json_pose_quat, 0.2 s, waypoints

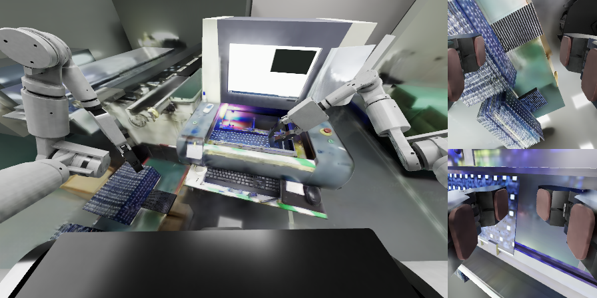R 647 -326 388, 11 56 -82, -18 -80 -57, 44. L 429 434 416, -12 -2 -99, -66 -75 10, 102. Base. Camera 59 -2 928, 67 -2 -74, -1 -100 1
{"right": {"position": [0.647, -0.326, 0.388], "rotation": [0.297, -0.949, 0.102, -0.027], "gripper": 0.044}, "left": {"position": [0.429, 0.434, 0.416], "rotation": [0.032, 0.933, -0.354, -0.053], "gripper": 0.102}, "base": [0.000, 0.000, 0.000]}

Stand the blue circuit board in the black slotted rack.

{"right": {"position": [0.644, -0.327, 0.401], "rotation": [0.334, -0.936, 0.109, -0.005], "gripper": 0.050}, "base": [0.000, 0.000, -0.001]}
